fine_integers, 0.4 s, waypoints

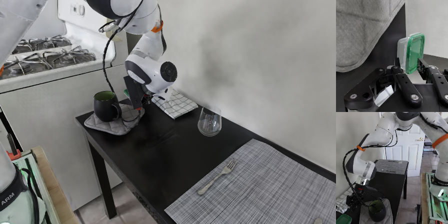R 564 322 51, 12 79 -60, 10 59 80, 32. Camera 109 -438 507, 54 65 -54, 77 -64 0
56435,32204,5138,2154,27481,13699,3186

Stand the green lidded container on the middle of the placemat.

57182,35166,2830,2188,27462,13652,3202
